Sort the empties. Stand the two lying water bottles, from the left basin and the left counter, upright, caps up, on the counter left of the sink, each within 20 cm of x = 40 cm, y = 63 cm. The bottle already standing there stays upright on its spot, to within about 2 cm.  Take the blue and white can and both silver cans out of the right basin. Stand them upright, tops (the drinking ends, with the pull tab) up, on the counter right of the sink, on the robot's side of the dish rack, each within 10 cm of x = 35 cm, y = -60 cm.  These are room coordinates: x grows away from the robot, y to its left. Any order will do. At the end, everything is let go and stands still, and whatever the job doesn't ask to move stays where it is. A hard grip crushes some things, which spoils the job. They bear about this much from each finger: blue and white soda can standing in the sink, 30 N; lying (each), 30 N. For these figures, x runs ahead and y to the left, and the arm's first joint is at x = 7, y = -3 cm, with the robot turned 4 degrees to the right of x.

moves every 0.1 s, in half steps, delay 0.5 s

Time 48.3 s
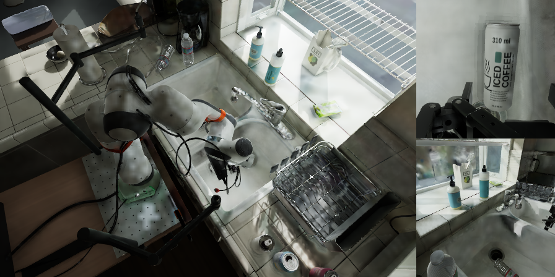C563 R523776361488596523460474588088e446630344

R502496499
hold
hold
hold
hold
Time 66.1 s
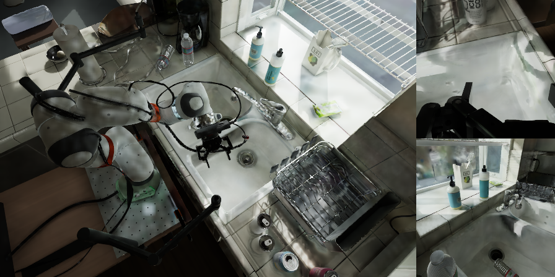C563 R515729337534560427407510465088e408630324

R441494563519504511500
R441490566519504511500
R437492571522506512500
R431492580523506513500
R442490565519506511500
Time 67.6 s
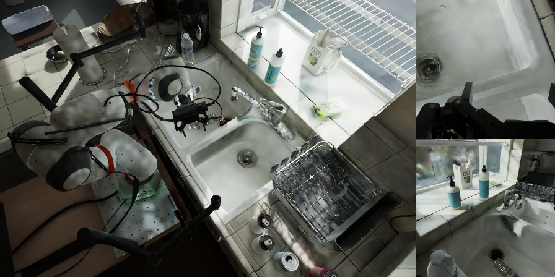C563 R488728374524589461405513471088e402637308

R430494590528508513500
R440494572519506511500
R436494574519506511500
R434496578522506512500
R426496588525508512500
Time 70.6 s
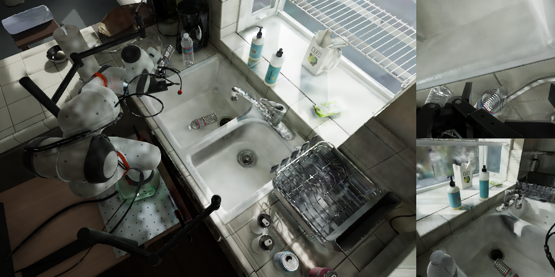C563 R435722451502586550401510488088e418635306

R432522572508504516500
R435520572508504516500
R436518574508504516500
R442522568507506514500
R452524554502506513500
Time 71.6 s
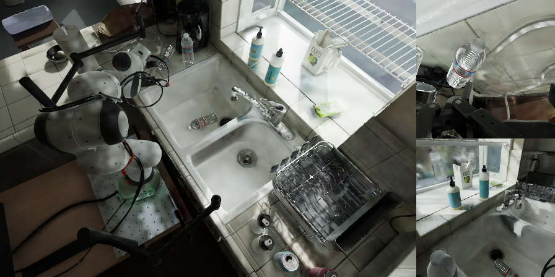C563 R419721471498573569401506490088e423629325

R466524532496504512500
R465524531495504511500
R467524529495504511500
R471524524495504511500
R478524522494506509500
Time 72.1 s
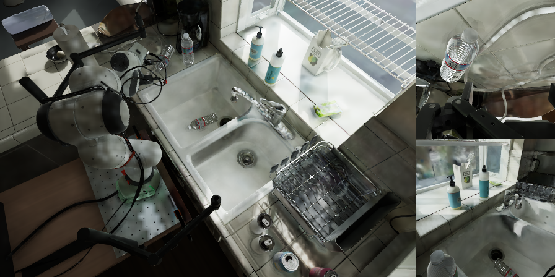C563 R416720475497570571401505491088e423628331

R482524517492506510500
R482524517492506510500
R486524514492504510500
R486524514492504510500
R484522513493504507500
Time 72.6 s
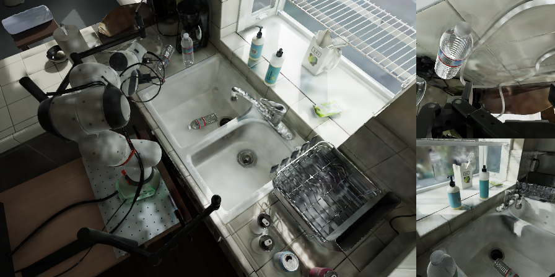C563 R413720478496569573401504490088e423627334

R488516511494502506500
R492510506
R496504501
R498498497
R501496494
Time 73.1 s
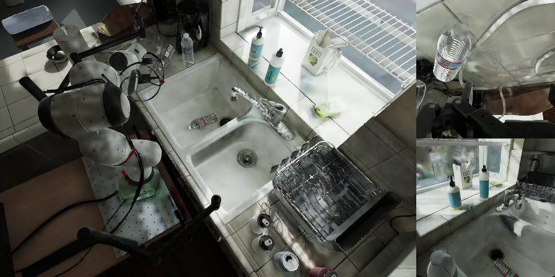C563 R412722479495569572400502492088e422627336

R501496494
R503496493
R503496493
R503496493
R503496493
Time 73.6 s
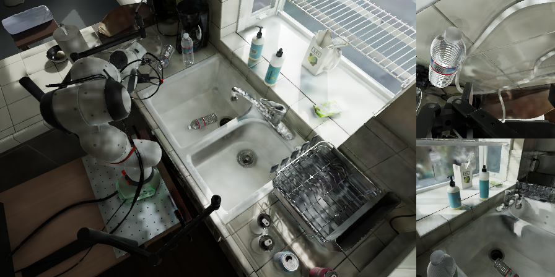C563 R411724480494571571400499493088e422627340

R501498494
R501500494
R501502494
R502504496
R502502496
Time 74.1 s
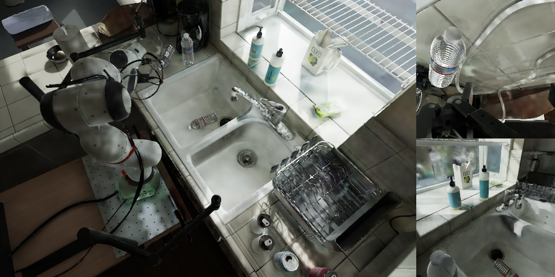C563 R411724480494571570400499493088e423627339

hold
hold
hold
hold
hold
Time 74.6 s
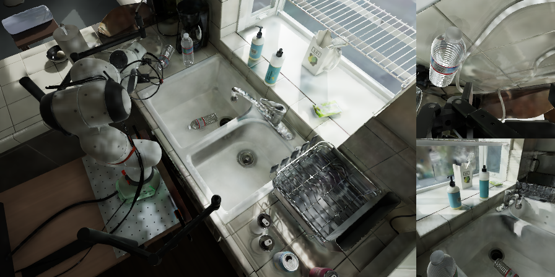C563 R411723480494571570400499493088e423627339

R514510510502502499492
R527520518501506502492
R544536533504516507494
R556550547509526511500
R561564555512532514500
R561574563511536517500
R538558554508526512500
R537554559504522517500
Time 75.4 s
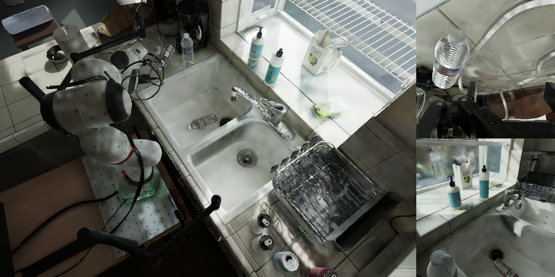C563 R414724480495570571400498495080e423627341

R540550567500522522500
R536540558501518519500
R539544558499516520500
R531546557498514518500
R529546555498514518500
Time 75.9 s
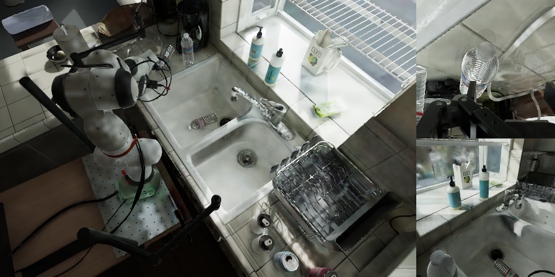C563 R424734485503567574401491512080e425628354

R524538547499512513500
R514536543499508510500
R505534540501506509500
R504532538503504508500
R503530537502504506500
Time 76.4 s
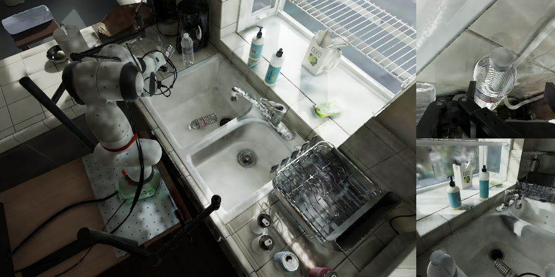C563 R430740491502569572404480521080e427630364

R499530534502502506500
R496528534503502505500
R495526532503500505500
R494528531503500505500
R495522528503502505500
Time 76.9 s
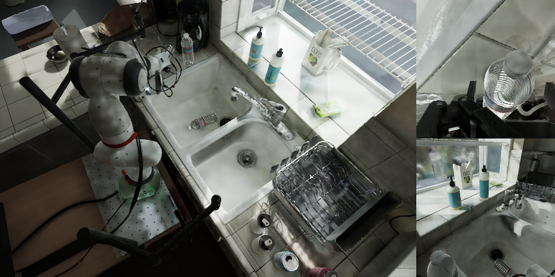C563 R434745496502571571406477526080e428633371

R495518525503502505500
R493514522503502505500
R494510521503502505500
R493510519503502505500
R493510519503502505500
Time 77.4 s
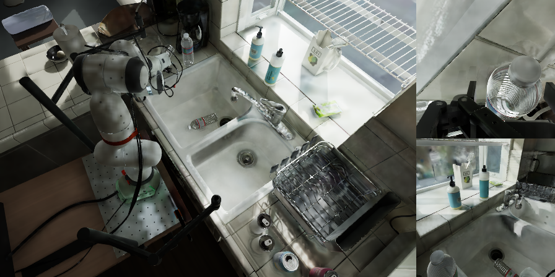C563 R434748498502571571407476527080e428634375

R494510516
R498508511
R500504507
hold
hold
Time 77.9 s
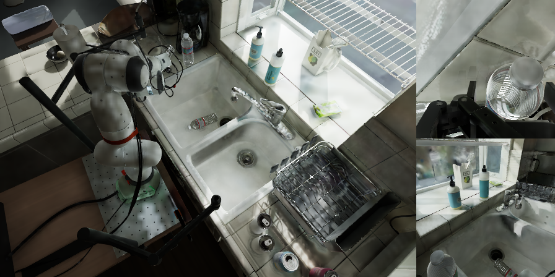C563 R434749499502570571407475527080e428635377

R499496498
R499498496
R499498496
R499498496
R499498496
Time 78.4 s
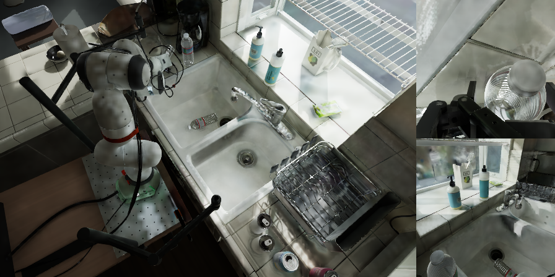C563 R434750501502570572407474527080e429636379

R499498496
R499498496
R499498496
R499498496500500500482
R499498496500500500482
R499498496500500500485
R499498496500500500494
R499498496
R499498496
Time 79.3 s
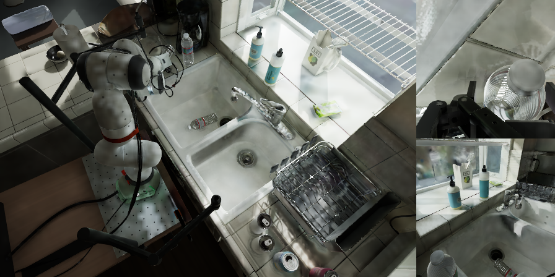C563 R434750501501570572407474527078e429636379

hold
hold
hold
hold
hold
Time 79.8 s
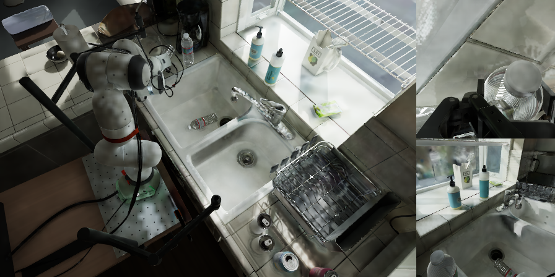C563 R434750501501570572407474527062e429636379

R505490497
R507478493502500503500
R512464485505500504500
R517454479506500506500
R514464481505500504500
R507478486
R500490493
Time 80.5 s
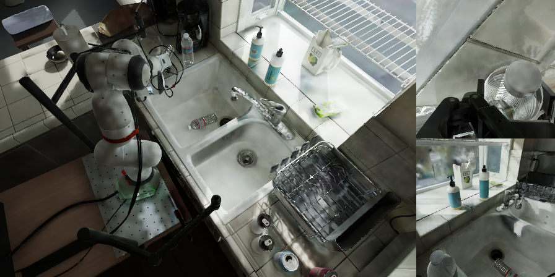C563 R433749500501569572407474527062e429636378

R494498499
R496500501
hold
hold
hold
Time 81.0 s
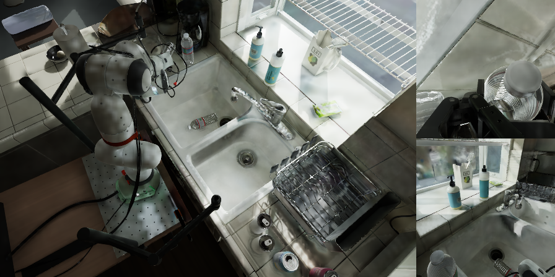C563 R436743498500567574408471526062e431633373

hold
hold
hold
R505490489
R513478477501502502500
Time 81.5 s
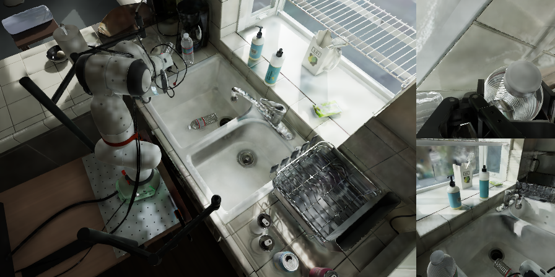C563 R436743498499567574408471526062e431633372

R518464454501510504500
R518454437503518508500
R505454429502524511500
R495458428502528513500
R491462429498528516500
R489464430495530518500
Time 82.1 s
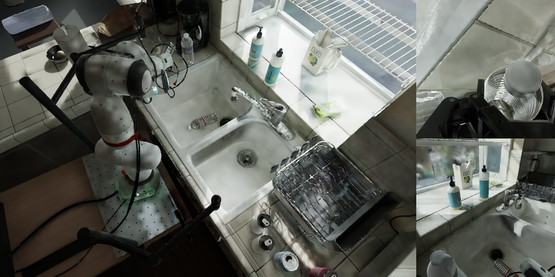C563 R436742497499567574408470526062e431633371

R500462432487530523500
R507458435480530528500
R516454441475528534500
R518452444471528539500
R517452453470524542500
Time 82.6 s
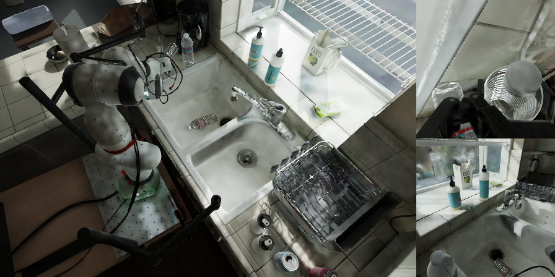C563 R438734486506565576419459541062e428629356

R516452463470522544500
R512454475471518546500
R510456486469516547500
R506460498471514551500
R504462507472512552500
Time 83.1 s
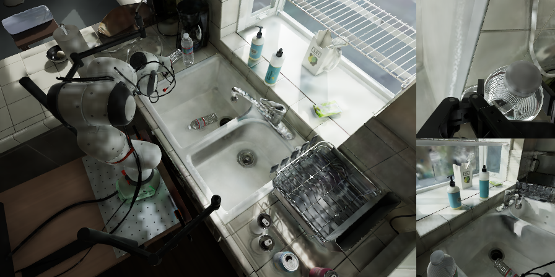C563 R441728477507576565434455560062e426627340

R503464519473510554500
R502466528473506554500
R503470541475504553500
R504476553478500553500
R503478563478500553500
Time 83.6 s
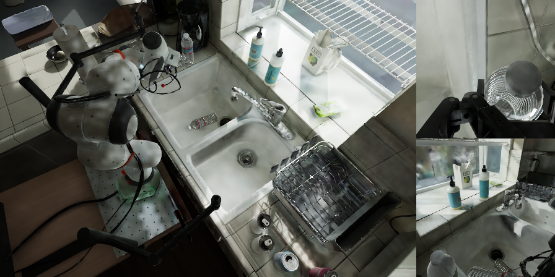C563 R446720471493586550455453576062e429628330

R503480570478498553500
R498480576477500552500
R495480583476500550500
R486484587472502545500
R479486591468504543500
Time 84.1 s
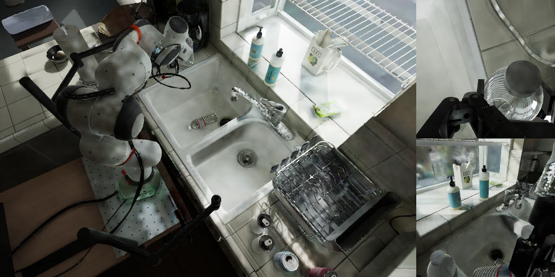C563 R449713471468587538477454586062e433628336

R464492597463506534500
R453496599460506529500
R442506597458506523500
R440512591459504518500
R449512578467502512500
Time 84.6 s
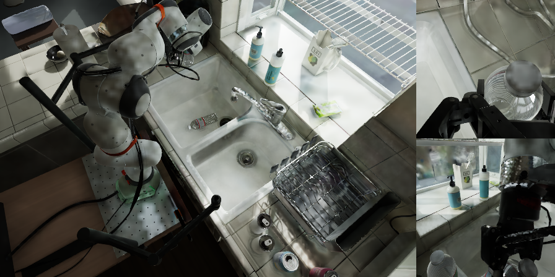C563 R448709479442577527493463593062e435629356

R457520565473502511500
R465522555481502511500
R468522546485502510500
R473518539487500509500
R476516533491500508500
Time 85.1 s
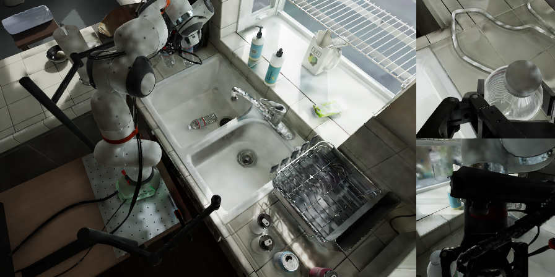C563 R440709491432572512503486599062e435636376

R480514528494500506500
R482514524497498507500
R481514522499498506500
R481514522500498507500
R481514522500498507500
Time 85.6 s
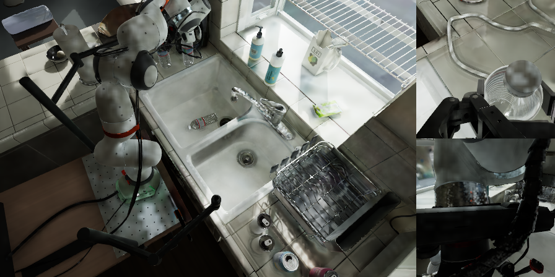C563 R436713496430571505505498600062e435641386

R483510521502498506500
R483506521502498506500
R483500521502498506500
R483498521503498505500
R483498521503498505500
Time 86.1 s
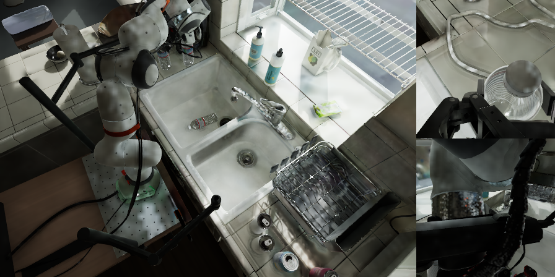C563 R435717497430571503506501600062e435643388

R483498521503498505500
R486500519
R492504513
R496504505
hold
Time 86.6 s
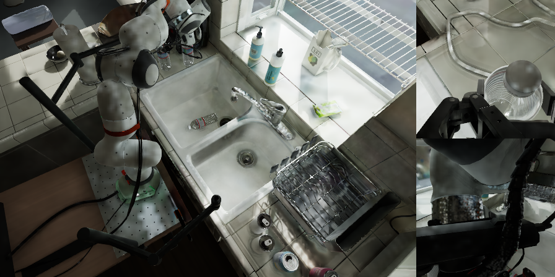C563 R435717497429571503506501600062e435643389

hold
R501496497
R501496497
hold
hold
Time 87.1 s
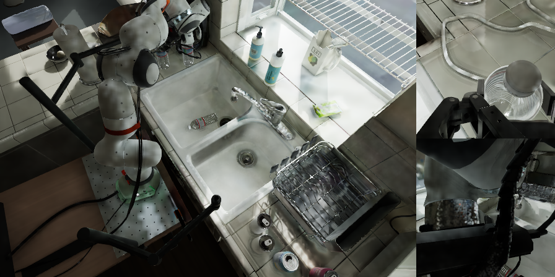C563 R433718500428569504505500600062e435644391

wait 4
R499506498
R499510498
R499516498
R499522498
R499526498
R500530500
R499524503
R501518504
R501514504
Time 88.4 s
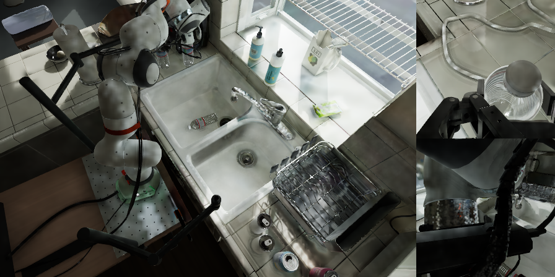C563 R433718500428569503504500600062e435645391

R502510506
R502510506
R501508504
R499506503
R497504502
